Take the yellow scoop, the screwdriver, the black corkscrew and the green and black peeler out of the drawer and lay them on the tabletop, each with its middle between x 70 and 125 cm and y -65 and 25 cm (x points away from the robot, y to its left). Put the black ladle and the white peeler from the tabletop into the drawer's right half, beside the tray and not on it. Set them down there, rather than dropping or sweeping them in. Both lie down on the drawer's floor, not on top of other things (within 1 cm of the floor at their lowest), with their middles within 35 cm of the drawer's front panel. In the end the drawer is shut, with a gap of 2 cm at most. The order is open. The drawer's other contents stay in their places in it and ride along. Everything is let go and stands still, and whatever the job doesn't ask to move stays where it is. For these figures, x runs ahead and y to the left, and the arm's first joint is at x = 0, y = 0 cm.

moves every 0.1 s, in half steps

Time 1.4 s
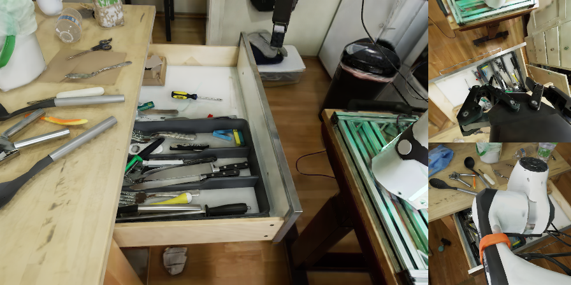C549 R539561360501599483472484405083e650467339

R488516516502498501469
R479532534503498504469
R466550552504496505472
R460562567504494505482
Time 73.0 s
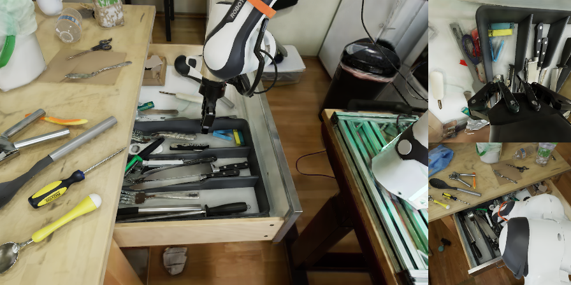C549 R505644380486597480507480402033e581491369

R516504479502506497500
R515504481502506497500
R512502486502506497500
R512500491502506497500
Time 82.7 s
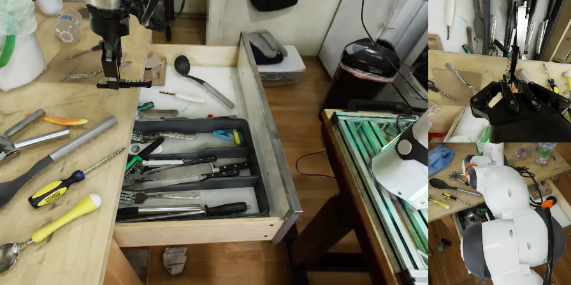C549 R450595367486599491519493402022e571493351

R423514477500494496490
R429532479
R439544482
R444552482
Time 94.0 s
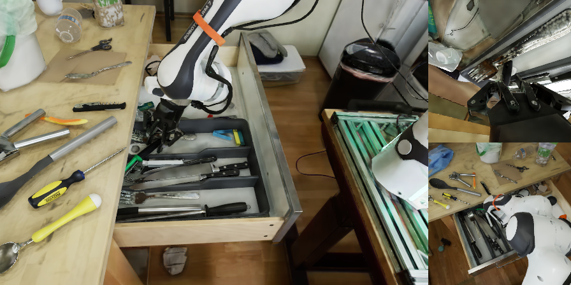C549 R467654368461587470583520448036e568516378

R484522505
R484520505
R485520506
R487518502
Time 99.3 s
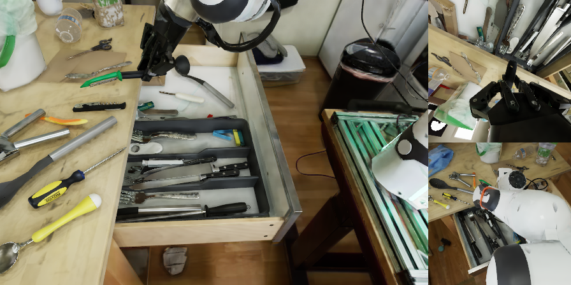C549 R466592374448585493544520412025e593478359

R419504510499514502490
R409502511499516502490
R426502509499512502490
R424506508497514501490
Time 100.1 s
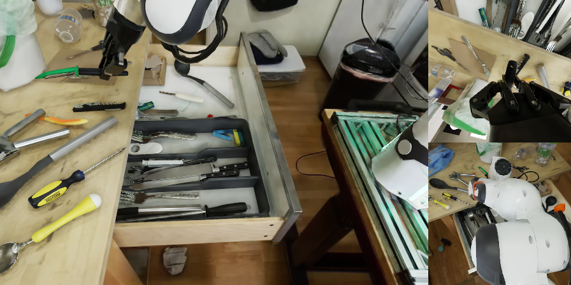C549 R443593375445583501530520407025e578488356

R441546515497508496490
R446554518497506496490
R461544517
R471542516
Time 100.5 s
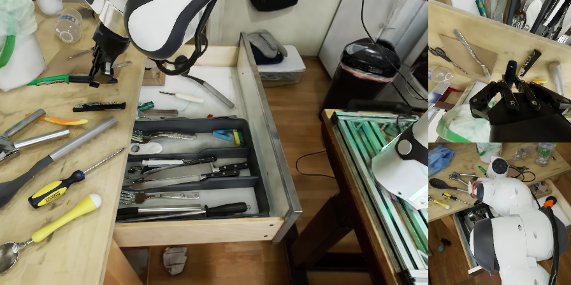C549 R434600376445584502527520406025e570496356

R479536513
R484532512
R490528510
R492522509
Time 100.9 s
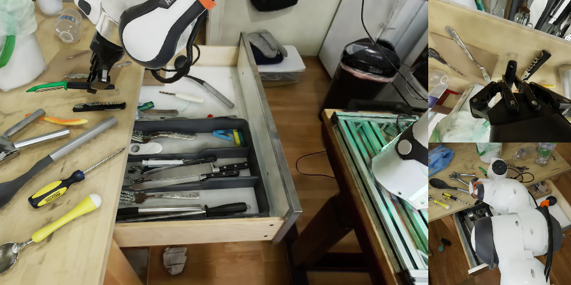C549 R431606377445584502526519406025e566501356

R497518510
R500518509
R502518508
R502516508
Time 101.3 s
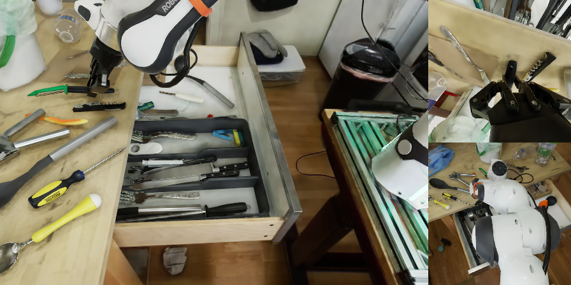C549 R431608377446584502527519405025e565503357

R505510507
R505504507
R505506507500500500515
R507508508500500500515
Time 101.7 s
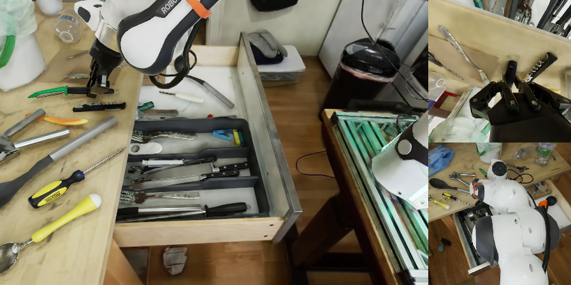C549 R430609377446584502527519405025e565504357

R507508508500500500515
R507506508500500500508
R506502506
R506502506
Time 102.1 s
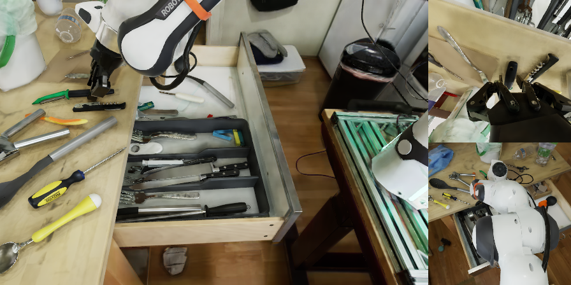C549 R430610377446584502526519405040e564504357

R506502506
R506502506
R507502504
R506502501
R505502498
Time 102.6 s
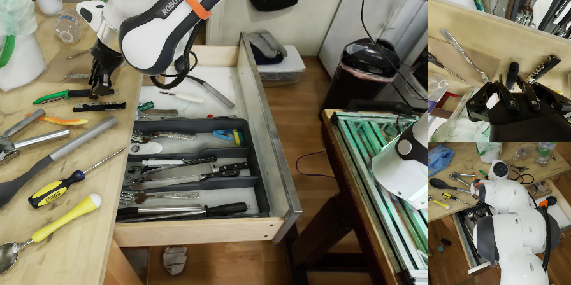C549 R430610378446584502526519405040e564504357

R505502496
R505502496
R505502496
R505502496
R505502496
R505502496
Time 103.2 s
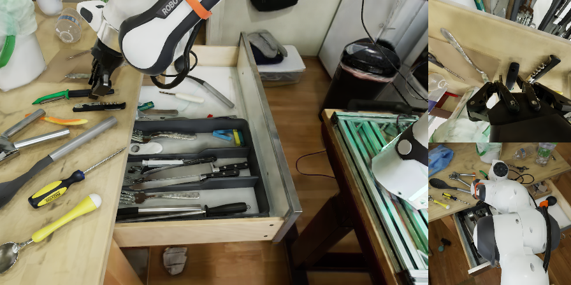C549 R430610378445584502526519405040e565504358

R505502496
R509478496
R514452496
R534414501499500497460
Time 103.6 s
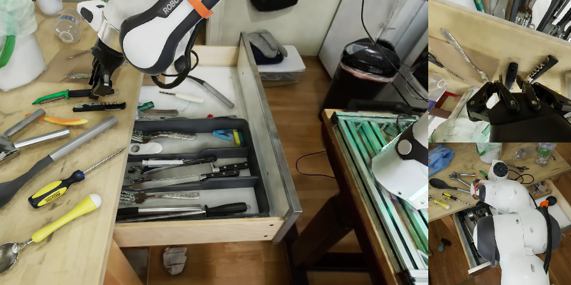C549 R431609378446584502527519406040e565504358

R552378506499502497460
R577392514497504494463
R598420518494504490472
R613454520493506487482
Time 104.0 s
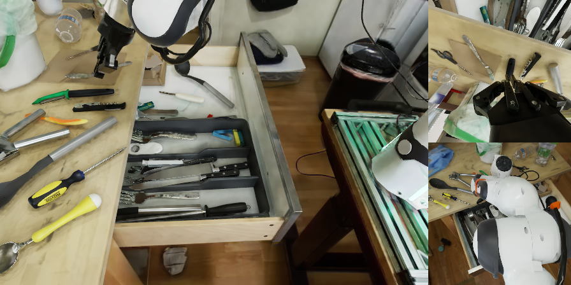C549 R439597380447585502526518405004e573493357

R588474515494504490492
R586484514493504492500
R586486514493506492500
R594486516491506491500
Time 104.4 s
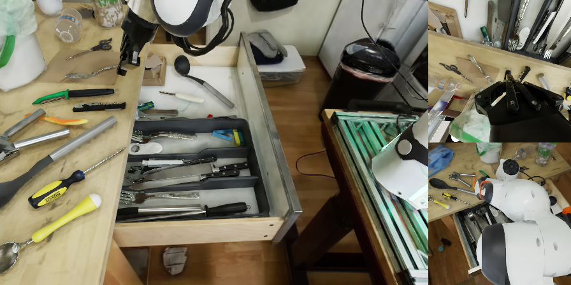C549 R452597383452588500526514404000e581486358

R575482514495506493500
R578478516494504494500
R581478516494504494500
R590482519493506492500
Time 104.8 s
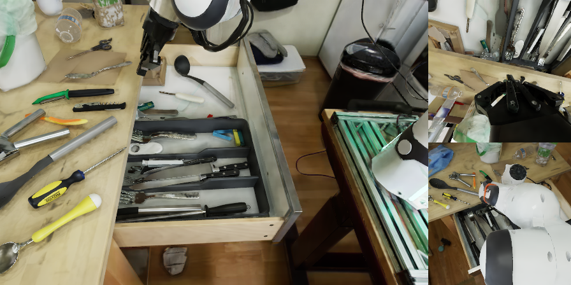C549 R464599385455590499525511404000e587482359

R573480518494506494500
R574478519494506494500
R578478516494506494500
R588480519493506492500
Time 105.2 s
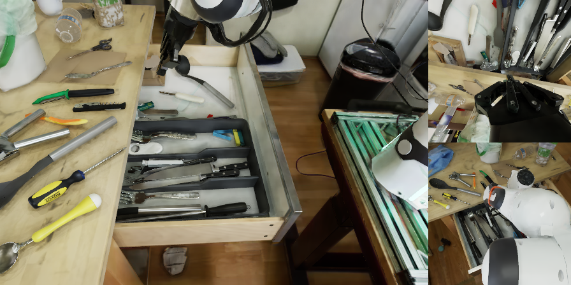C549 R476600388459591498523508403000e592478358

R566478517494504494500
R568476518494504494500
R573476518493506496500
R582478521494506494500
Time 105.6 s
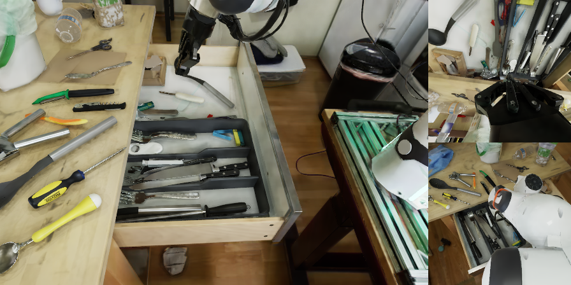C549 R486601391463593496522505403000e597475357

R564476517495506497500
R566476517496506495500
R569476516493506496500
R581478520494506494500
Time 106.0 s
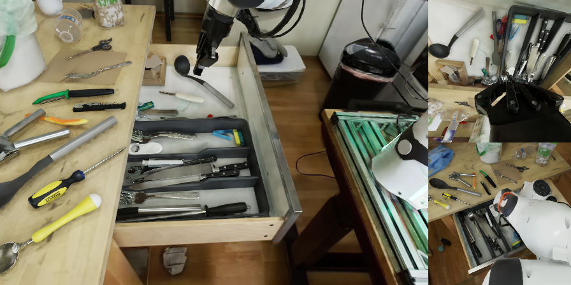C549 R500602394467594494521501402000e603472355

R561476518495506497500
R563476522495506497500
R566476521495506497500
R578478525494506494500
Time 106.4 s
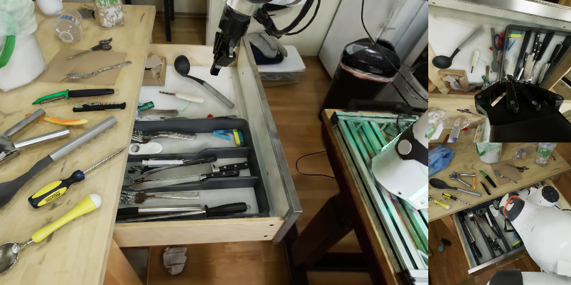C549 R511603396471596493519498402000e607470353

R561476523495506497500
R562474524495506497500
R565476523495506497500
R575476526495506497500
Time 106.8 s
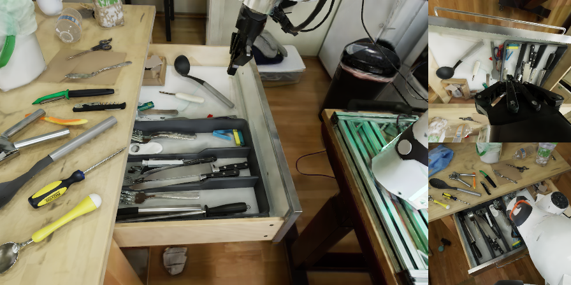C549 R523604399476597491517495402000e611468350

R554476521496506500500
R558474523496506500500
R561476523495506497500
R572478527495508497500
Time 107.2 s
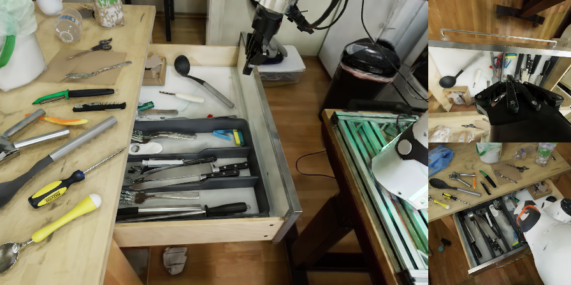C549 R535605402479597489515492401000e615467349

R555476524497506498500
R560478527497506498500
R564480529497504496500
R575484533496504495500
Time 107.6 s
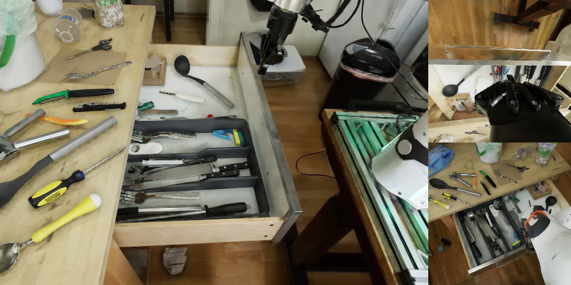C549 R544606404481597487513489401000e618466347

R557482530
R557492530498504495500
R560502529497504494500
R567514531496506491500
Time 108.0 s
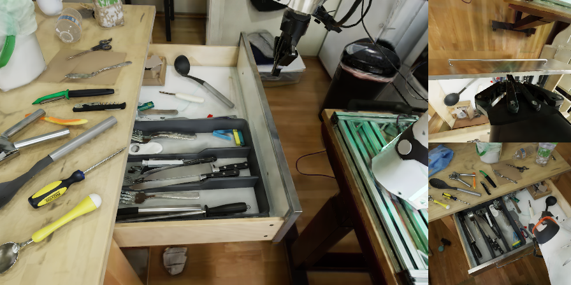C549 R557609406485598484510486402000e620466348

R550508530497506494500
R538526530
R525546530
R522566531
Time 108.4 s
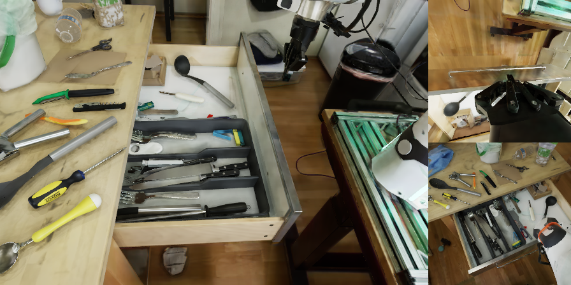C549 R565614407488598483509484402000e620467350

R512556532
R496564532
R482570531
R475582532
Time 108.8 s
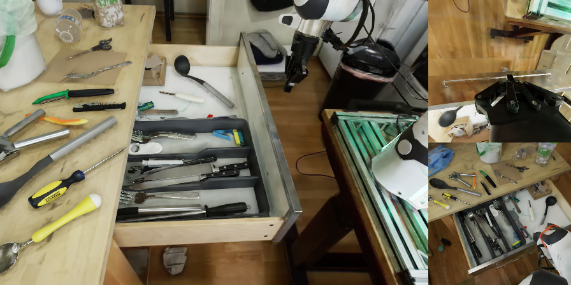C549 R569624407489598482509483402000e615469358

R472566530
R467568530
R461562533
R460558535
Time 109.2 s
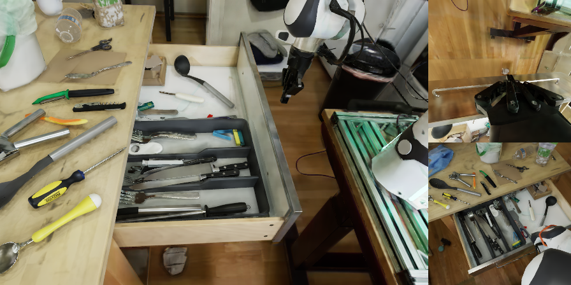C549 R569634406489598482509483402000e610473366

R463554534
R464546535
R469532535503504504500
R469526535503504504500
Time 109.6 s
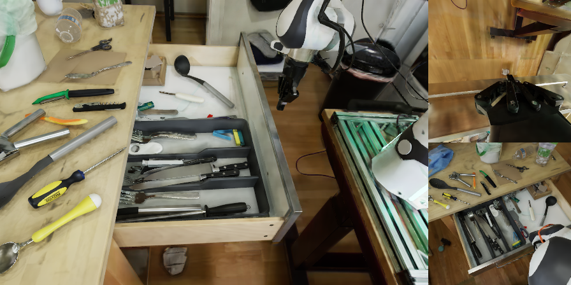C549 R567642406490598482510483402000e605478372

R468520537503504504500
R469518535504506505500
R469520535504506505500
R470520533504506505500
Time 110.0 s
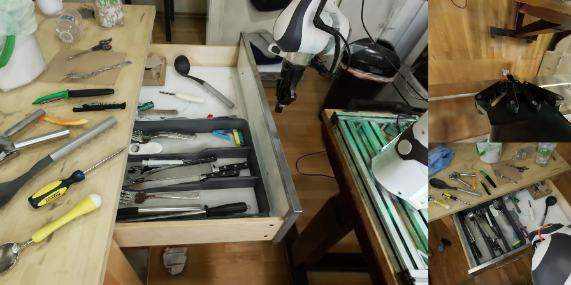C549 R567645406490598481510482402000e603480375

R471520534504504505500
R471514534504504505500
R473510535504506505500
R474504534504506505500
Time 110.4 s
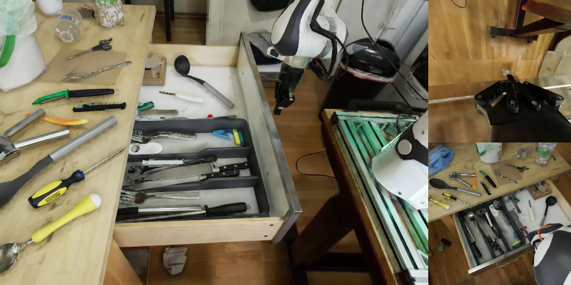C549 R566647407490598481510482402000e602482377

R474500534504506505500
R474498534504506505500
R474498534504506505500
R478500527503504504500
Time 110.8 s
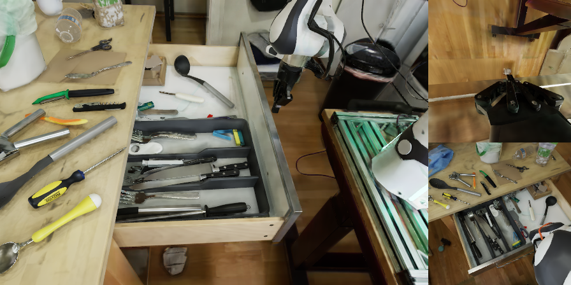C549 R564646409488598483508484402000e602482377

R486502517
R493504508
hold
hold
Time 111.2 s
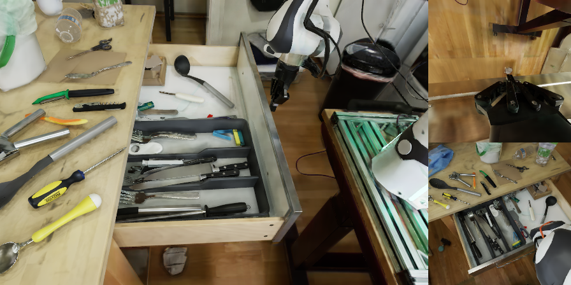C549 R563647411487598483508484402000e601483378

hold
R503496499
R503496499
R503496499
R503496499
R503496499
R503496499
R503496499
R495496497
R488496498
R481496496
R474496497
R469496494
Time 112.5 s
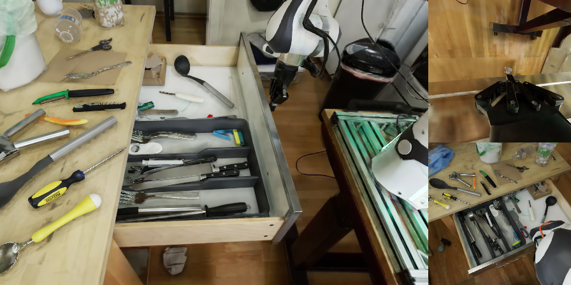C549 R561647411487598484508485402000e601483378

R464498494
R465500492
R465502492
R461502492
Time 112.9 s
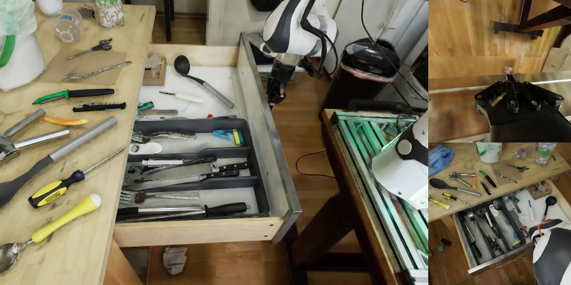C549 R559647411487598484509485402000e600483378

R452502491497504501500
R430502490500504504500
R410502489500504509500
R383502487502504513500
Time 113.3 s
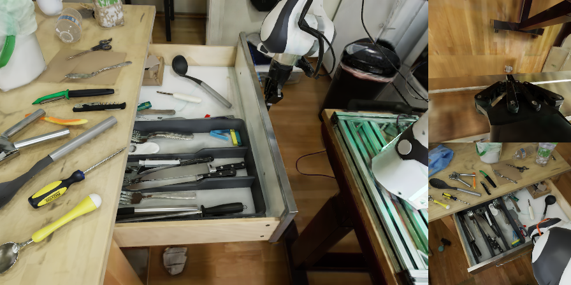C549 R556646411486598485509486401000e599484378

R364502485503504515500
R368502486500504516500
R364502485500504516500
R365502486501506519500
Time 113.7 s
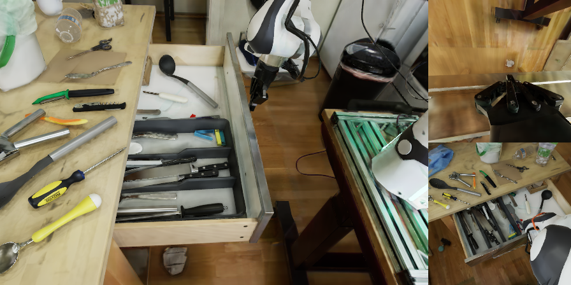C549 R544646409480597486510488401000e596486379

R371504489502506517500
R371504489501506519500
R368504490501504519500
R371504489501504519500
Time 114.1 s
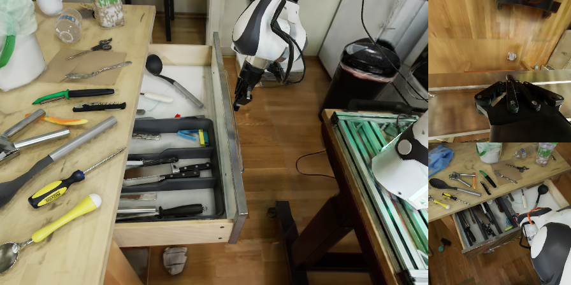C549 R528646408473595488510491401000e593490381

R368504490501504519500
R363504490502504522500
R368504490502504522500
R366506489502504522500
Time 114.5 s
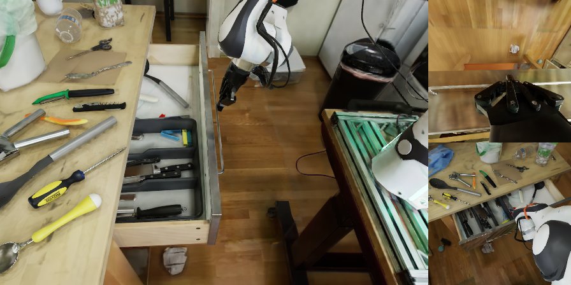C549 R514646407465593491509494401000e591494384

R363506490500502521500
R368506490500502521500
R365504491502502522500
R363504490502504522500
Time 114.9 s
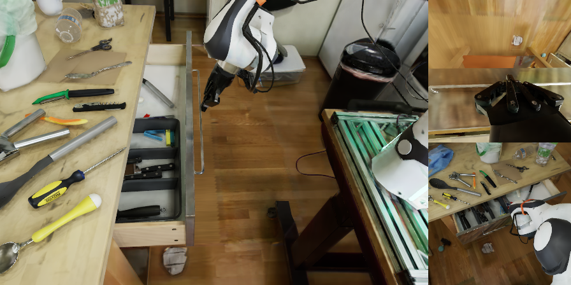C549 R501646406458590492509496401000e587500387

R365504491502504522500
R363504490502504522500
R361502491502502522500
R371502492503502520500
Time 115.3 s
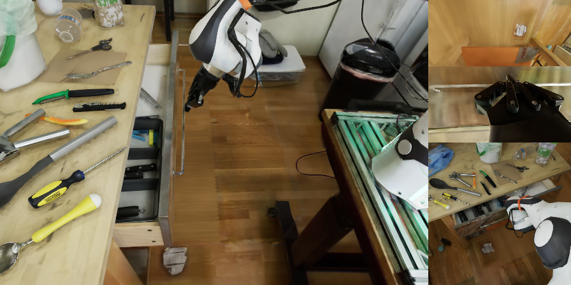C549 R487646405451587493508497400000e584507390

R374502491503502520500
R376502492504502518500
R385502493503500515500
R394502493502500513500
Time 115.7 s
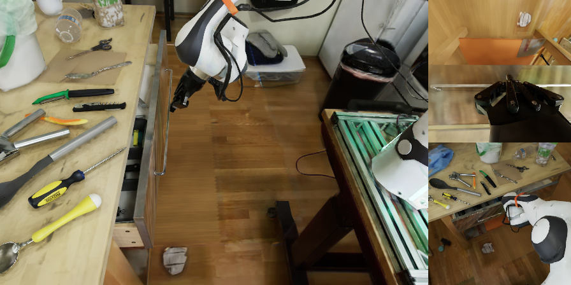C549 R475646404446584494508499400000e580513390

R403502494502502508500
R409502495502502505500
R428502494
R432500494
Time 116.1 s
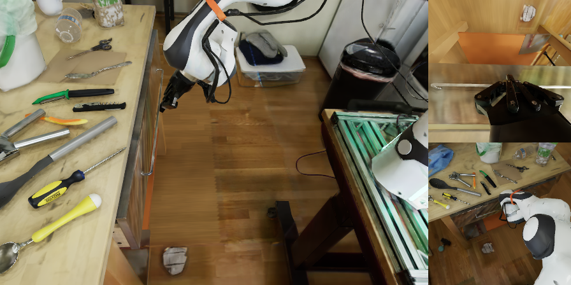C549 R467647404444583496509501400000e575516387

R438500493
R439500493
R445500492
R447500493
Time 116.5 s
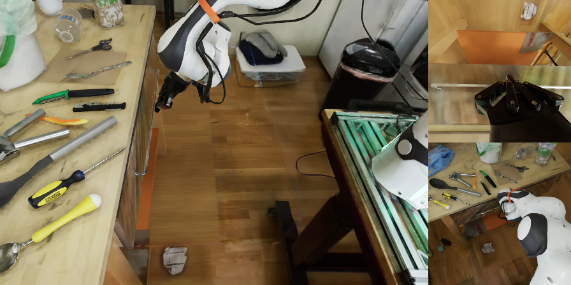C549 R463647404444583496509501400000e572517384

R448498491
R448498491
R446498490
R450498490
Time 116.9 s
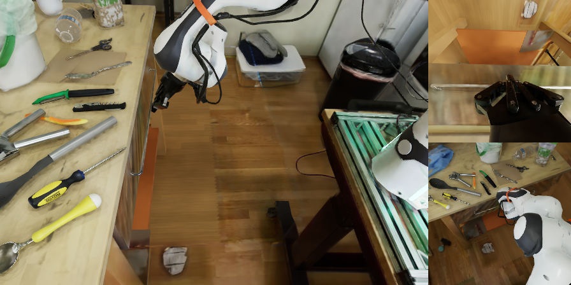C549 R460647404444583496508501400000e570518383

R455498491
R461498492
R465498492
R468498491
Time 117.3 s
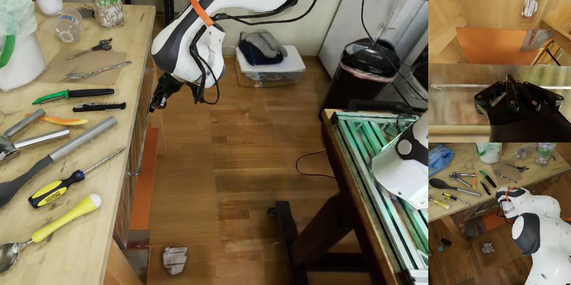C549 R459647404444583496508501400000e570519382

R468498491
R470498492
R474498492
R479498493
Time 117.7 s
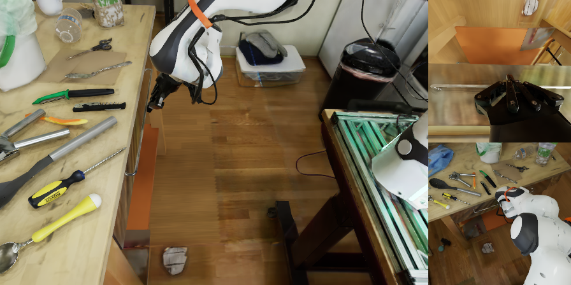C549 R457647403444583496508501400000e569520381

R483498493
R490498494
R494498494
R496498495
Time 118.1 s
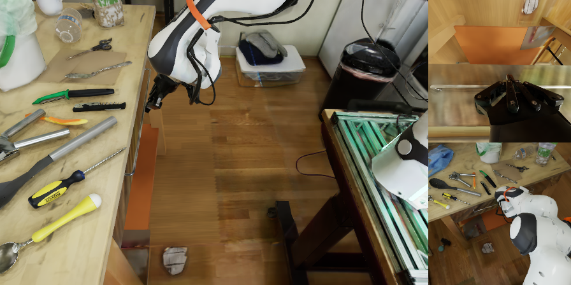C549 R455647403443582496507500400000e568521381

R496498495
R496496495
R496496495
R496496495
R497496496
R497496496
R497496496
R497496496
R497496496
R517492498
R538486498
R566476501
R594464505
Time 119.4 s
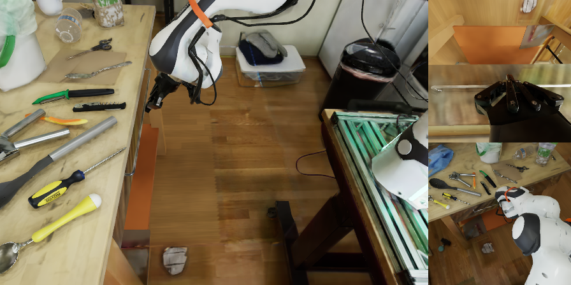C549 R456646403442581495506498400000e570519383

R605464509
R629448508504496489540
R646436506506494478540
R650416499509494468540
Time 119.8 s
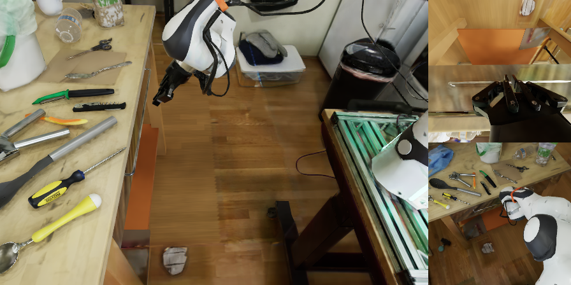C549 R465639405443582495507499400017e577511385

R627432494505496471540
R626418495506500469540
R628416496504502468540
R637414501503504465540
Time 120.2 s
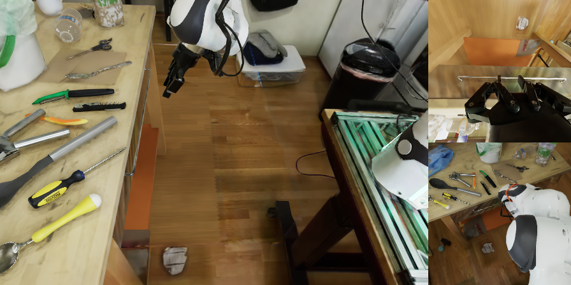C549 R474626405454589496510500400052e580495372

R629424504502504469536
R618438502501504473526
R598468500502504480518
R583494499501504487509
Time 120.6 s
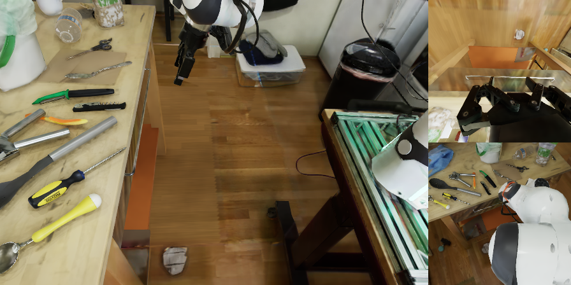C549 R482615406462593497509501400083e584485363

R568512497499504490500
R560518499499504493500
R556518502499502493500
R554514503499502493500
